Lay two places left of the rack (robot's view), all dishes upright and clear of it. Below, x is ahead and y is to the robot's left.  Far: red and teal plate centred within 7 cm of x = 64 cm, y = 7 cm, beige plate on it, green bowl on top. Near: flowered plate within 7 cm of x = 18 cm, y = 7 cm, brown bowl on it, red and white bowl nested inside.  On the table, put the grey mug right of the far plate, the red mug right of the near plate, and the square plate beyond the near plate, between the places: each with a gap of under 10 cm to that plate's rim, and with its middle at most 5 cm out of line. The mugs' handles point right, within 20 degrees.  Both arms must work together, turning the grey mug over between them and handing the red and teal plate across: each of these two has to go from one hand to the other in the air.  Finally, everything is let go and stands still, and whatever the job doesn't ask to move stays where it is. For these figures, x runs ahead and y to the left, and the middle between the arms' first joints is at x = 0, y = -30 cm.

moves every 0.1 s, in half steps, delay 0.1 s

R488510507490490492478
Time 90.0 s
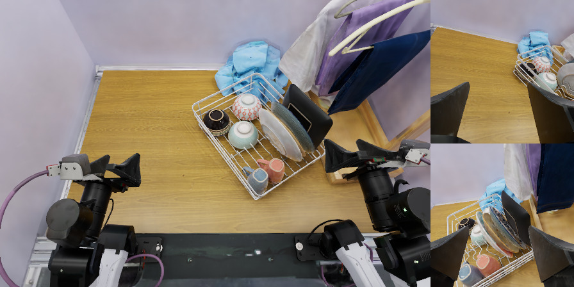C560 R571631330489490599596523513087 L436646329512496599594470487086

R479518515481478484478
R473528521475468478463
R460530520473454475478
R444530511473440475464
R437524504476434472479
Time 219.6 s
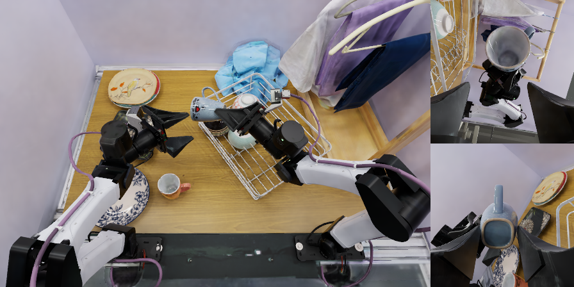C560 R498644362432478570528580552053 L478650353573509568493403521086

R498510501 L496490505503494493500
R497510499 L497496499502496496500
R501510502 L497498499
R498510501
R500508500 L501496497
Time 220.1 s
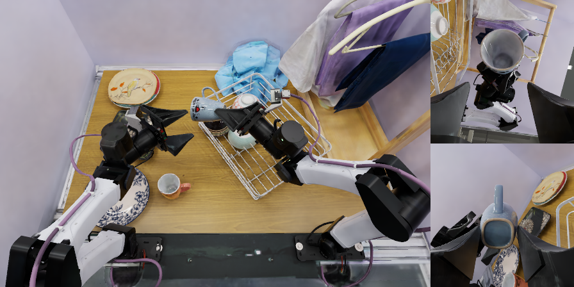C560 R498644362432479570528580552053 L477649354571507570489403521086

R497508499 L501494497
R500506500 L501496497
hold
hold
hold
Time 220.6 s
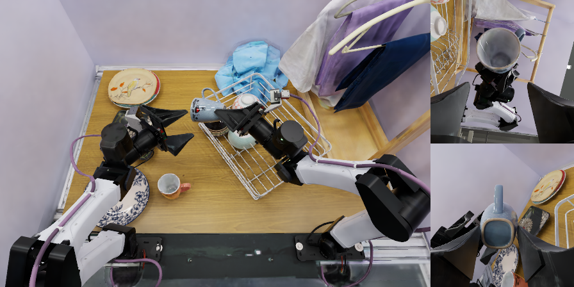C560 R498645362432480570529581552053 L478648354571506570488403520086

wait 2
L514504515498500497500
L528506530498500492500
L540508546498500492500
L539506556496498493500
L530488552503496493500
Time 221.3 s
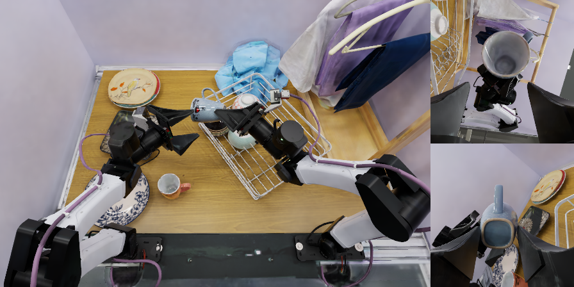C560 R498645362432480570529581552053 L482653356572508569487404524086

L525468548509496495500
L523466542510496496500
L521474539508496498500
L516480530505496497500
L512484528
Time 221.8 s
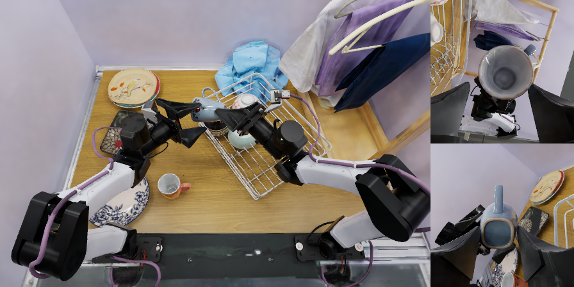C560 R498645363432480571529581551053 L487652362572506569486404523086

L511484526
L515482528
L517482527
L518484529
L512484523
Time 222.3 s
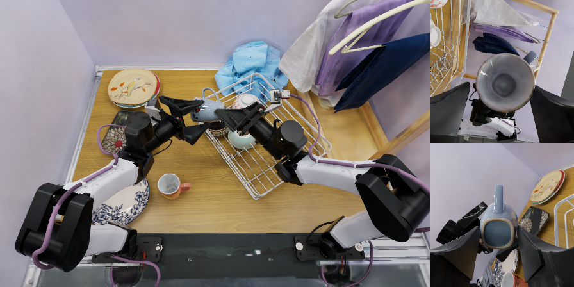C560 R498645363432480570529581551053 L489652365571506570485404523086

L508484521
L505484516
L504484514
L504484514
L504484514
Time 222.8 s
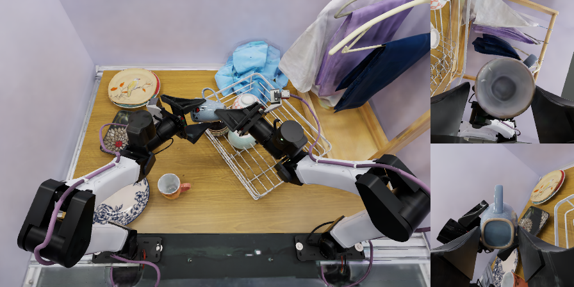C560 R498645363432480570529581551053 L490652366571506570485404523086

L503486512
L502492508
hold
hold
hold
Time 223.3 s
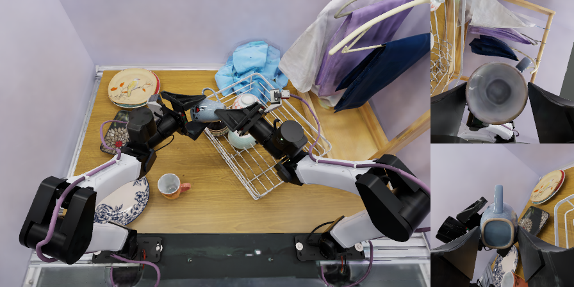C560 R498645363432480570529581551053 L490650368571504571484404521086

hold
hold
L500500500500500500460
L500500500500500500460
L500500500500500500460
L500500500501500502460
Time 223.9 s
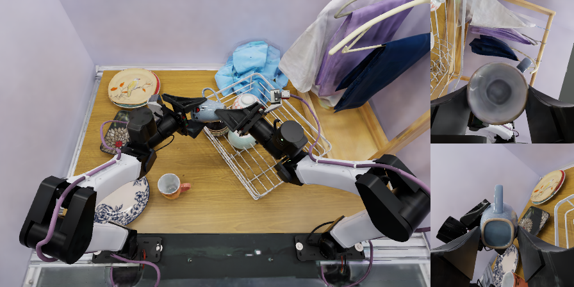C560 R498645363432480570529581551053 L490650368571504571484404522069

L500500500501500502460
L500500500501500502460
hold
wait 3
R500500500500500500518
R500500500500500500518
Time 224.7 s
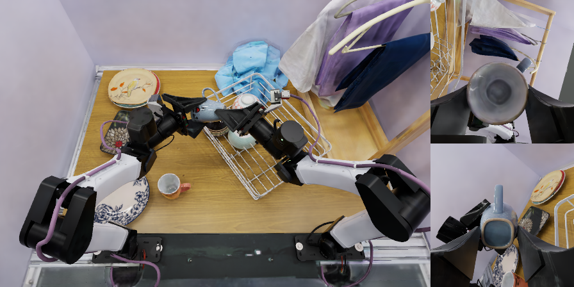C560 R498645363432480570529581551053 L490650368571504571484404522069

R500500500500500500517
R498508501 L500496500
R498514501 L500492500
R498514501 L500492500
R498514501 L500494500
R527508495496500493500 L500494500
R556504489496500490500 L500494500
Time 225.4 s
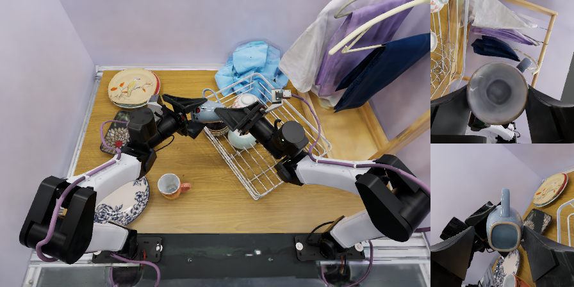C560 R499643362432477570528580553070 L490651368571506571486404522069

R581500483495500489500 L500494500
R571506494497500476500 L490496518511506510490
R543528502496496463500 L478500537519510523490
R516560511491494447495 L467504553526514535490
R509574518490496438495 L458514558529514543490
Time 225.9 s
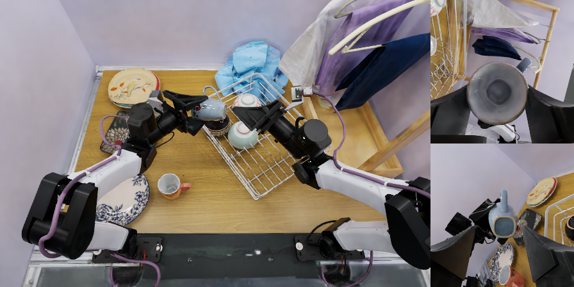C560 R511642361432482571535578553069 L490650371572505570491402517069

R511562521493496436493 L459524551528518549490
R517552520498496436500 L466532544526522550490
R521550520498498436500 L465534543524524551490
R523554519498498436500 L463536544524522551490
R525560518498498436500 L462538542524522551490
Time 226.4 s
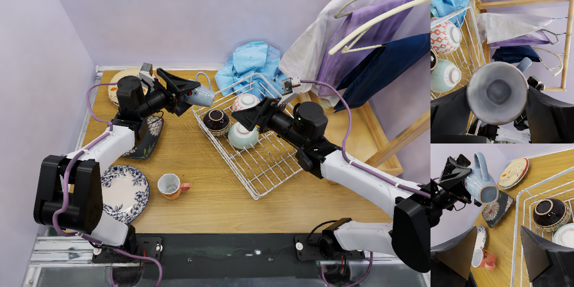C560 R512651365429509570558564551063 L482650384574511566518402496069

R529562520497498434500 L460538541524522551490
R531570523497500434500 L460540541523522549490
R533578527496500432500 L458540542522522550490
R535588526496502432500 L457540541522522550490
R534588524496502432500 L456540539522522550490
